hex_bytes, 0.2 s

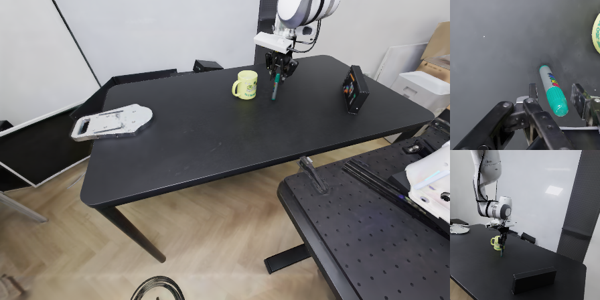R 208 366 727, 0 100 0, -64 0 76, 43. Camera 457, -1 73 68, 100 2 0

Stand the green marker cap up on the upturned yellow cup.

800800800800800800F99
